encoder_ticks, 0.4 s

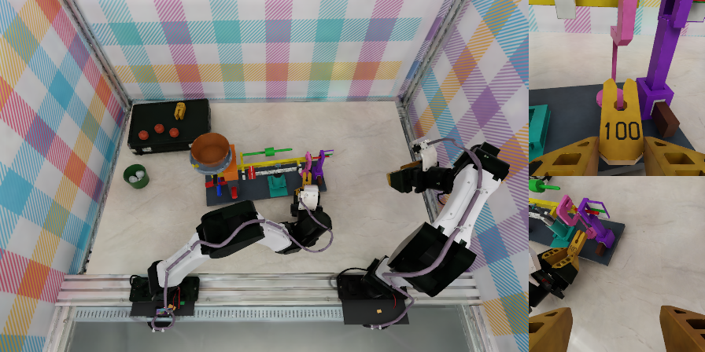R joints -41 77 74 -82 -50 -64, 256 -355 241, 54 54 -64, 51 -82 -26, 57. L joints -72 135 72 40 -64 -25, 300 -132 56, 98 -10 -18, -9 -99 6, 27. Camera -163 1 960, 50 1 -87, -1 -100 -1
1584,2926,2889,1116,1479,1321,57,1225,3582,2869,2498,1316,1766,27

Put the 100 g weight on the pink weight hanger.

1584,2926,2889,1116,1479,1321,58,1234,3588,2866,2488,1321,1784,0
